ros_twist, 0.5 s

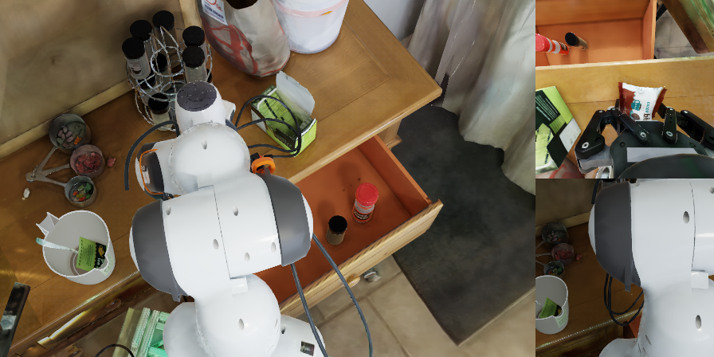R 370 174 20, 1 0 -100, -68 73 -1, 77. Camera -206 -91 1384, 40 10 -91, 25 -97 0

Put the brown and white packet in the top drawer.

twist: {linear: {x: 0.001, y: 0.000, z: 0.026}, angular: {x: -0.01, y: 0.00, z: -0.01}}
gripper: {position: 0.077}
